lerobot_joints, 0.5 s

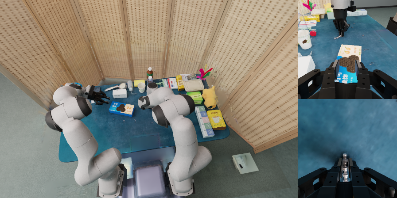R joints 28 32 -8 -121 9 152 108, 544 -63 20, 0 0 -100, -64 77 0, 11. L joints 31 36 -6 -101 -46 92 98, 543 309 157, -10 -88 -46, -99 11 0, 31. Camera -152 -15 1259, 54 -2 -84, -3 -100 0
{"right_j1.pos": 27.9, "right_j2.pos": 32.0, "right_j3.pos": -8.2, "right_j4.pos": -120.5, "right_j5.pos": 9.2, "right_j6.pos": 151.9, "right_j7.pos": 108.2, "right_grip.pos": 13, "left_j1.pos": 31.2, "left_j2.pos": 35.9, "left_j3.pos": -5.6, "left_j4.pos": -101.1, "left_j5.pos": -45.7, "left_j6.pos": 91.7, "left_j7.pos": 98.3, "left_grip.pos": 37}

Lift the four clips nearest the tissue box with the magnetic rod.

{"right_j1.pos": 29.5, "right_j2.pos": 25.9, "right_j3.pos": -10.7, "right_j4.pos": -122.1, "right_j5.pos": 5.1, "right_j6.pos": 145.9, "right_j7.pos": 108.8, "right_grip.pos": 0, "left_j1.pos": 31.2, "left_j2.pos": 35.9, "left_j3.pos": -5.6, "left_j4.pos": -101.1, "left_j5.pos": -45.7, "left_j6.pos": 91.7, "left_j7.pos": 98.3, "left_grip.pos": 37}
